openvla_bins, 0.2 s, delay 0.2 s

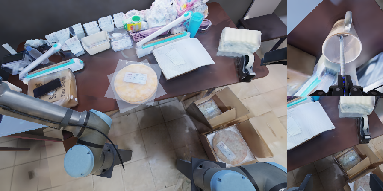R 395 -93 370, 16 -7 98, 98 12 -15, 87. L -923 -95 750, 34 -2 94, -83 -48 29, 7. Camera 760, -8 -40 -91

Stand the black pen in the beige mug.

128 128 128 128 128 128 255 129 132 137 128 128 128 0
